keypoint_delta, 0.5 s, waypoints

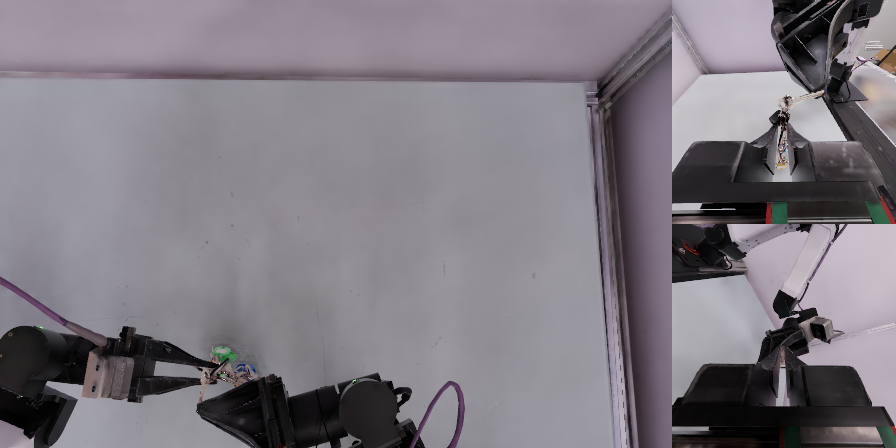R -138 764 -62, -96 1 -27, -12 -91 41, 7. L -156 826 -17, 99 0 -11, -11 -2 -99, 13. Camera 1016, 0 98 20, 100 0 0

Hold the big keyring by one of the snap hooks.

R500500500499494503501506497 L500500500501500505500500496
